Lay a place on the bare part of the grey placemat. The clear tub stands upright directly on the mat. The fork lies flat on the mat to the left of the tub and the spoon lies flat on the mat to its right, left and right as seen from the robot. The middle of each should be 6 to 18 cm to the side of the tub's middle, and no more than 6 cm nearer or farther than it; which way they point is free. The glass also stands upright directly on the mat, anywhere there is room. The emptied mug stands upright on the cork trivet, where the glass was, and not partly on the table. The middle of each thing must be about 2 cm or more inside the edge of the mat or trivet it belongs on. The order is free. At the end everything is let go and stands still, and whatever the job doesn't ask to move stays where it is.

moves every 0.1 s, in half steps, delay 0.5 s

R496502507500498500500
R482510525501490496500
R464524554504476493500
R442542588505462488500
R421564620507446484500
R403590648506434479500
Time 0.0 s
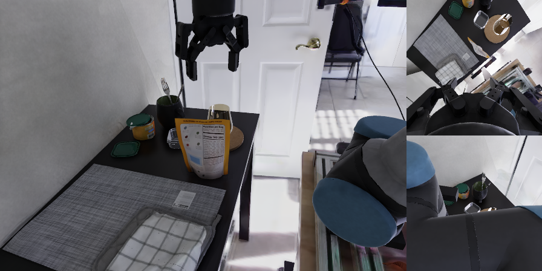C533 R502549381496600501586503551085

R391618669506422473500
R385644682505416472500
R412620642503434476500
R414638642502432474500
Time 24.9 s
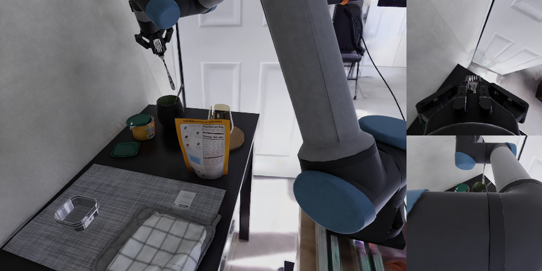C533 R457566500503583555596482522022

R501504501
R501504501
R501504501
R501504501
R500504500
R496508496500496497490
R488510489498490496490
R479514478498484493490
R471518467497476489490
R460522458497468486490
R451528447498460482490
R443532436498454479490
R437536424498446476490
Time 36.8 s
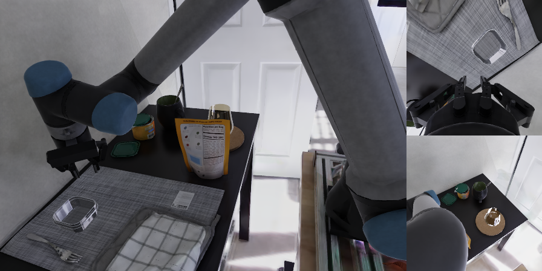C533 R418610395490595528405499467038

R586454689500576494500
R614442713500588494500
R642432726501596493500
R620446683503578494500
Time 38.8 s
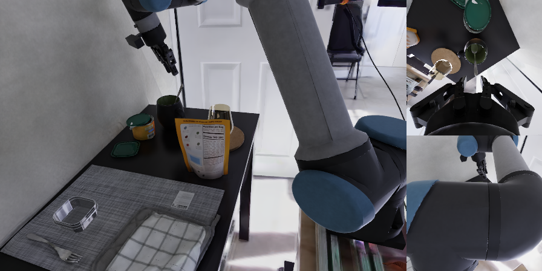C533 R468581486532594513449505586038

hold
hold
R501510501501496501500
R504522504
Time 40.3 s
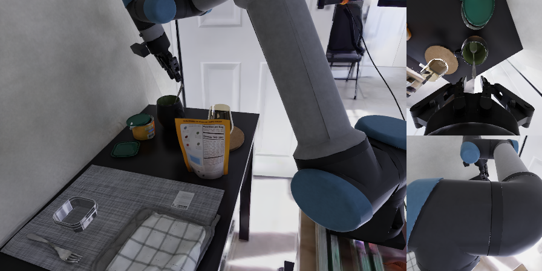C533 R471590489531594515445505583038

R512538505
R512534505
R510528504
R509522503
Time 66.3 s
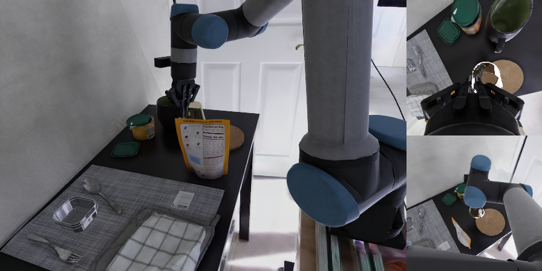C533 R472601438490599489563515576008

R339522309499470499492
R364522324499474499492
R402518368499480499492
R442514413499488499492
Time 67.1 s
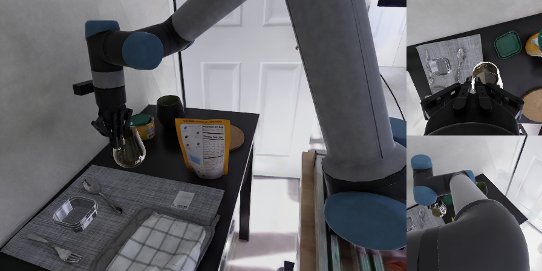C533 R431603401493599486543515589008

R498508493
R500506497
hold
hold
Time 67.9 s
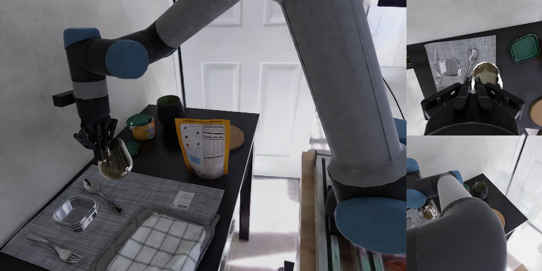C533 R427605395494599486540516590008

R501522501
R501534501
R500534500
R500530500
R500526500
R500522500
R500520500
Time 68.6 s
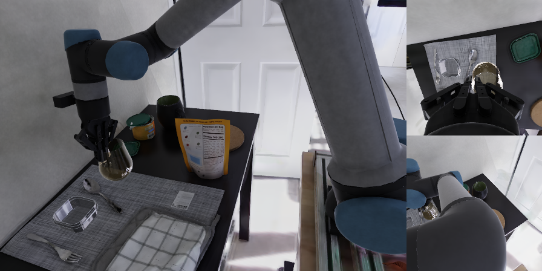C533 R427606395494599486540516590008

R501514499500500500530
R503510500500500500530
R503508500500500500530
R503506500500500500530
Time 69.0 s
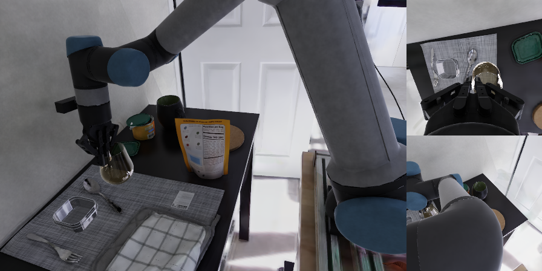C533 R427610395494599486540516590008

R500504500500500500521
R500504500500500500505
hold
hold
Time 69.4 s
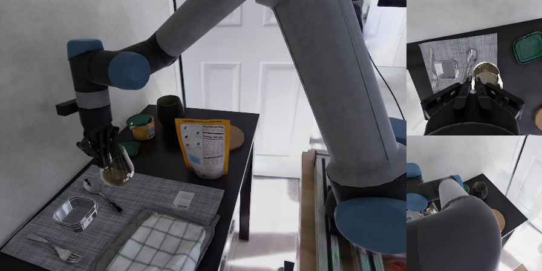C533 R427611395494599486540516590017

hold
hold
hold
hold
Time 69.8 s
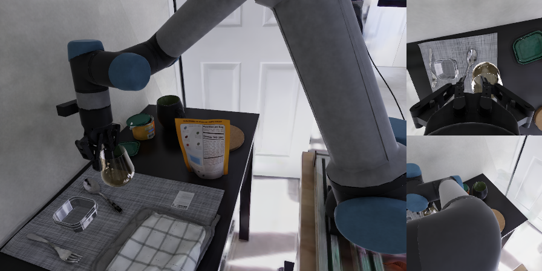C533 R427611395494599486540516590038

hold
R501486501
R503474503
R503464506
R502452507
R502454507
R500452508
R500450508
R500446508
R500442508
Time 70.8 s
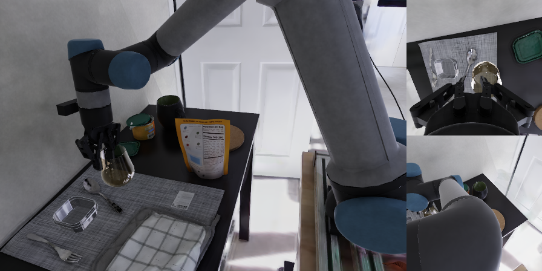C533 R428610395494599485540516590038

R502448507
R500460506
R499472504
R497480503
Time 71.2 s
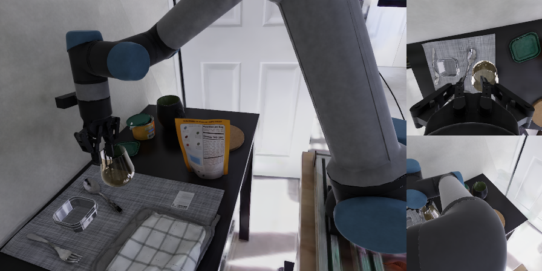C533 R428605396495599485540516590038

R497484503
R499486501
R499488501
R499492501
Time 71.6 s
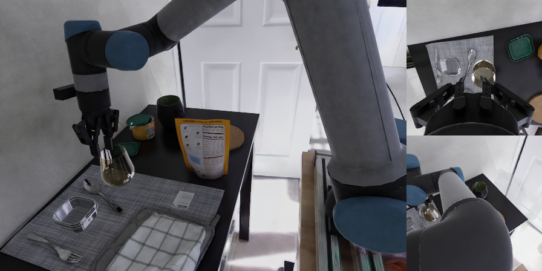C533 R428600396495599485540516590038

R499496501
hold
hold
hold
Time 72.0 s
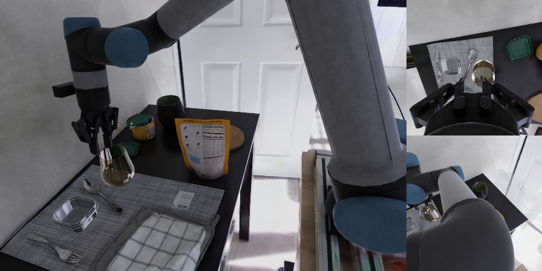C533 R428599397494599485540516590038

hold
hold
hold
hold
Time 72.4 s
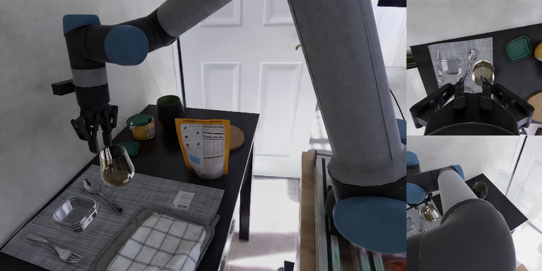C533 R428598397494599486540516590038

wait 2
R502502507500504500500
R501502531500514500500
R502502565500530500500
R505502606500550500500
R510500651501572501500
R518500689501590501500
R530498723501606501500
R545498747501616501500
R560498764500624503500
R552500705500596503500
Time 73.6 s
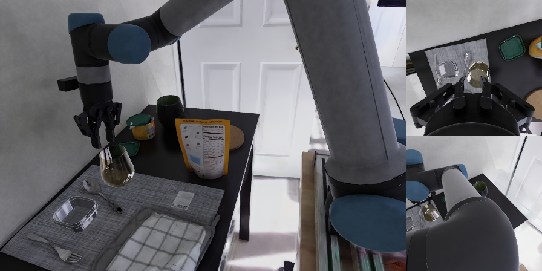C533 R428598406492599487553515584038

R562500706500598503500
R574498705499598504500
R587498712499602504500
R594498710497602506500
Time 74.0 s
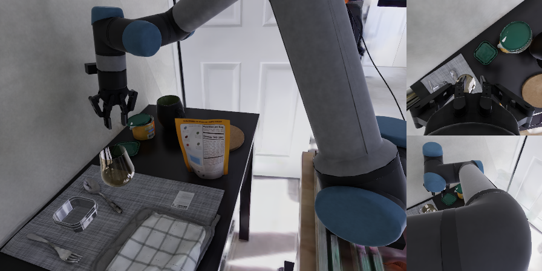C533 R432598433486599493584515553038

R594498692497594506500
R585500661499580507500
R566500619499560504500
R544500576500538503500
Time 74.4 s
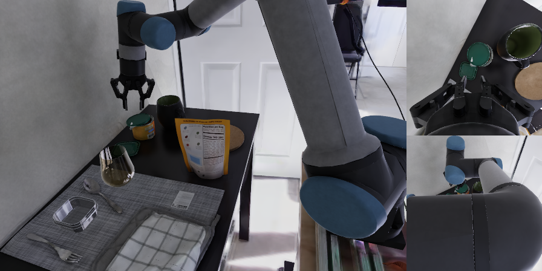C533 R440598458483599499598517514038

R526500546500522503500
R514500524500512500500
R506502511
R503502506
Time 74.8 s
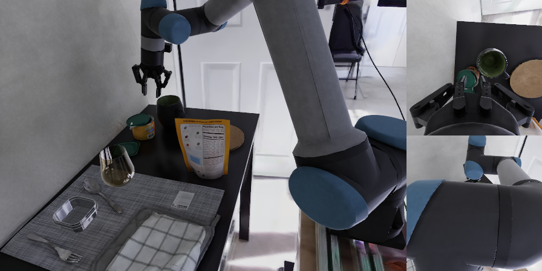C533 R451597480481598505595519477038

hold
hold
hold
hold
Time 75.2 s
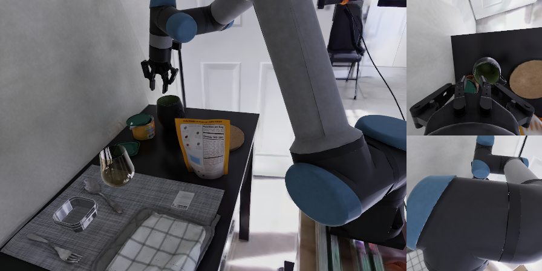C533 R454597485481598506593520469038

hold
hold
R497512500
R496522502
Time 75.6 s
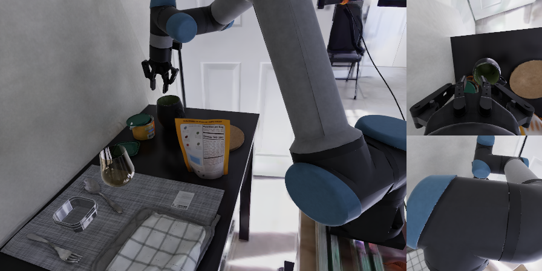C533 R454598486482598507593520468038

R492534503
R492542503
R490540502
R490542502
R490544502
R490546502
R492546500
R492544500
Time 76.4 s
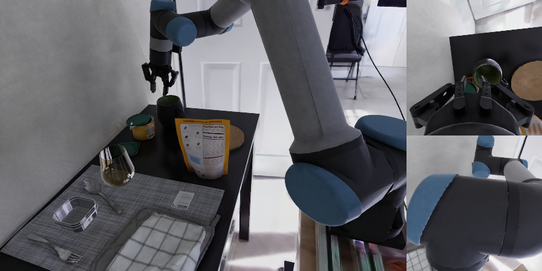C533 R453601486482598507593520468038

R493538499
R493534499
R494528497
R494522497
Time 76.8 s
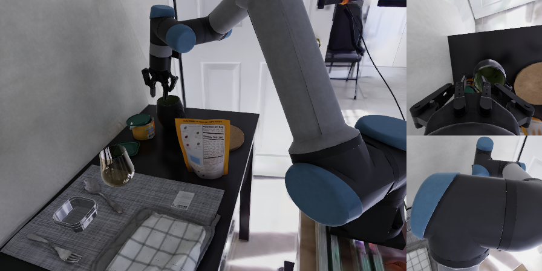C533 R452606487482598507593520468038

R496516496500498500462
R496510496500498500462
R498508496500498500462
R498504496
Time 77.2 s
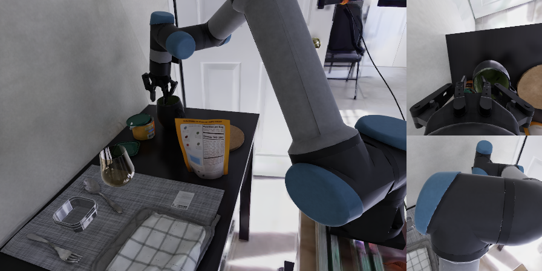C533 R452611487482598507593520468038

R498504496500500500476
R498502496500500500491
R498502496500500500493
R500502497500500500493
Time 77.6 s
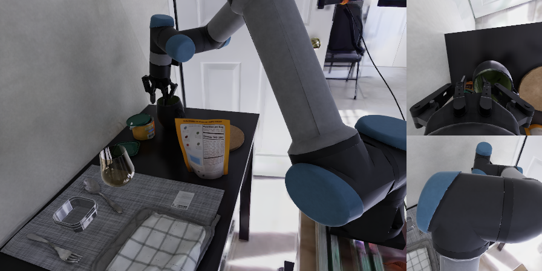C533 R451612487482598507593520468024

R500502497499500501493
hold
hold
hold
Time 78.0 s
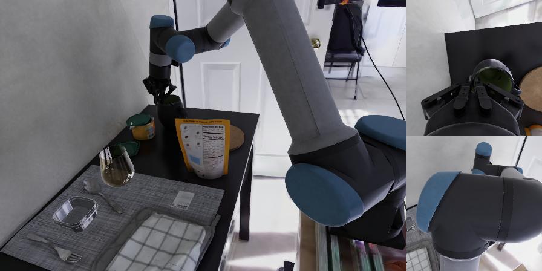C533 R451612487481598507593520468007

hold
R500490497
R500478497
R500466497
R501454499
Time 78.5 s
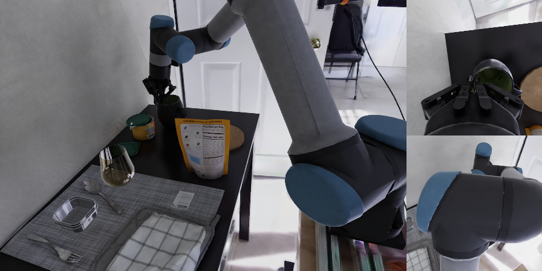C533 R451612487481598507593520468007

R500444500
R499446501
R497456503
R497466503
R499474504
R499478504
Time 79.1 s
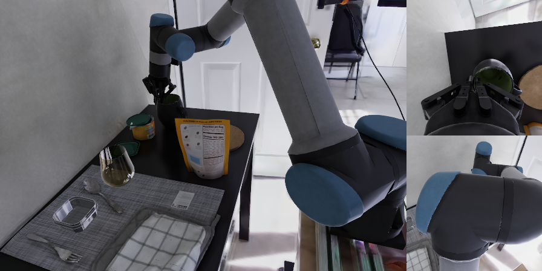C533 R451610487481598506593519468007

R497480503
R499482504
R499484504
R499488504
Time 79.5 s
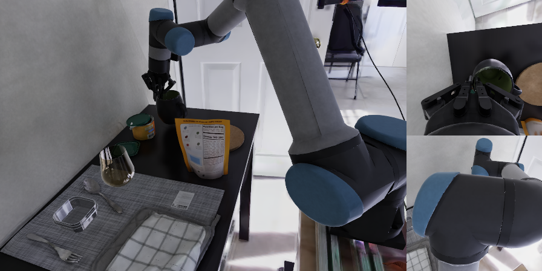C533 R451607486482598505593519468007

R499492501
hold
hold
hold
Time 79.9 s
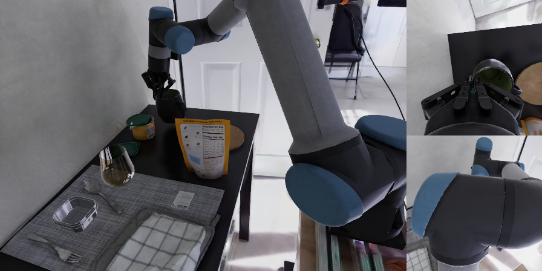C533 R451606487481598506593520468007

R500504500
R500504500
R500504500
R500504500
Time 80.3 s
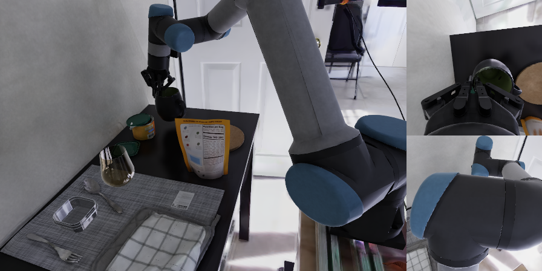C533 R451604487481598506593520468007

R500504500
R500504500
R500504500
R513502495
R542498484
R584490466
R628482442
R667478415
R691482389
R698488370
R689496362
R664502368
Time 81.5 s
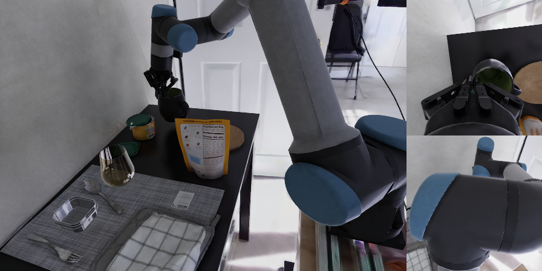C533 R457604485481598506593520468007

R625504392
R581504425
R548502454
R523500475
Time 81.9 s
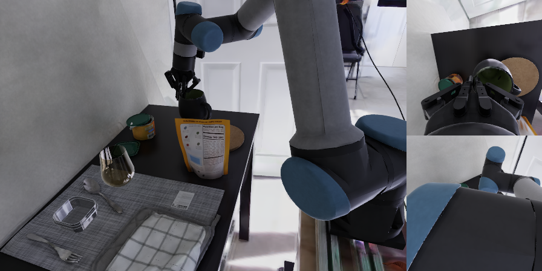C533 R480602472481598506593520468007

R511498488
R505498494
R503498497
hold
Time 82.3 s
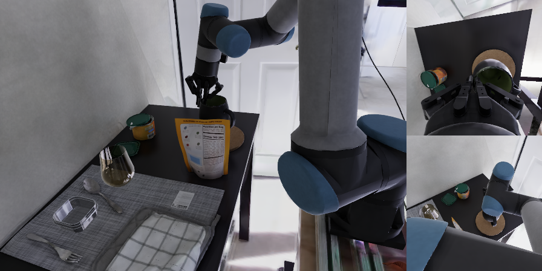C533 R494603460481598506593520468007

hold
hold
hold
hold
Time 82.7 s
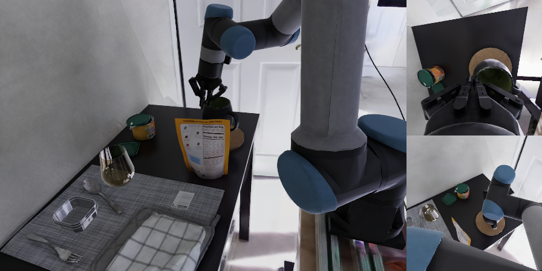C533 R495603458481598506593520468007

hold
R500512500
R500524500
R500536500
R500536500
R499532499
R499526499
R500524497
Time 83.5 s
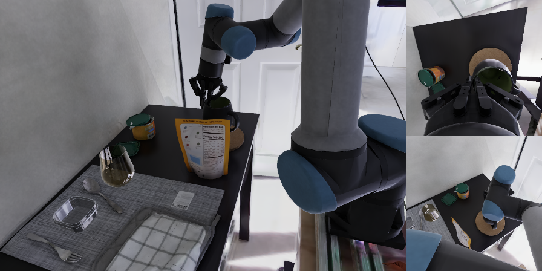C533 R495603458481598507593520468007

R500522497
R500518497499500499531
R500514497499500499531
R500510497499500499531
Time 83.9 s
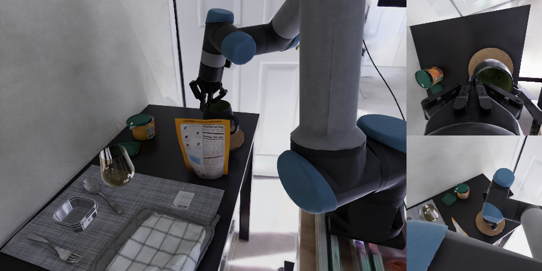C533 R495607459481598507593521468007

R500508497499500499531
R500508497499500499521
R500508497499500499505
R501506499
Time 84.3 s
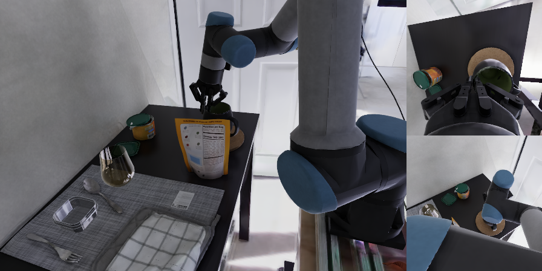C533 R495608459481598507593521468007

hold
hold
hold
hold
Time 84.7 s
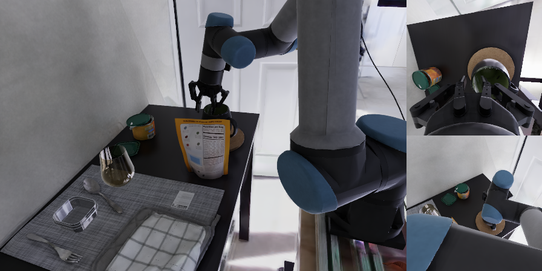C533 R495609458481598507593520468038

hold
hold
R501486499
R504474498
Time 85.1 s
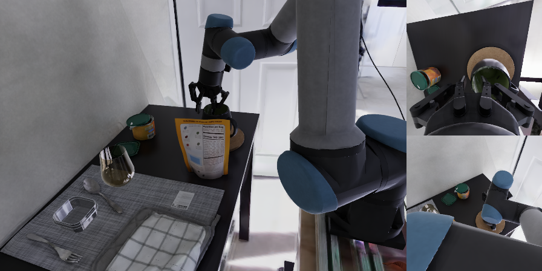C533 R495610458481598506593520468038

R507464498
R507454498
R508450500
R508446500
R508444500
R507450501
R506450503501500501540
R503448503501500501540
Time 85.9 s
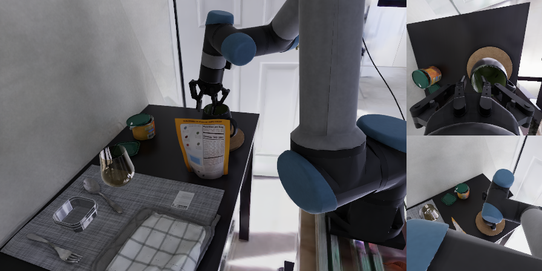C533 R496606457482598506593519468038

R500446503501500501540
R500444503501500501540
R500444503501500501534
R500444503501500501519
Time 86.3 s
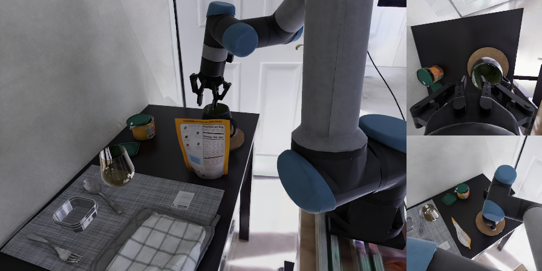C533 R497601457482598506593519468038

R500444503501500501507
R499448504501500501507
R499460504
R499472504
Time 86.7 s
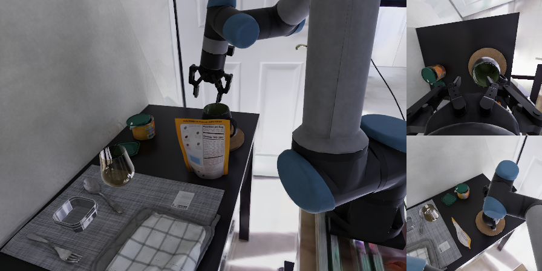C533 R497595457482598506593519468078

R499480501
R499486501
R499490501
R499494501
